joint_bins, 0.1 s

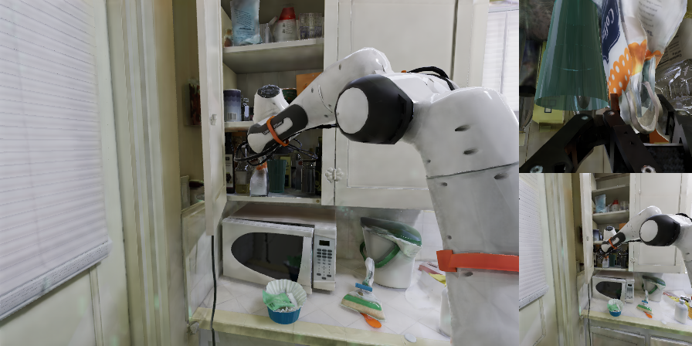R joints 10 15 -19 -86 -23 149 36, 807 -129 513, 70 -37 -62, 47 89 0, 35. Camera -78 423 561, 85 -52 -11, -52 -85 0

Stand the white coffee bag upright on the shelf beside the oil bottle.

128 128 128 128 128 128 128 0
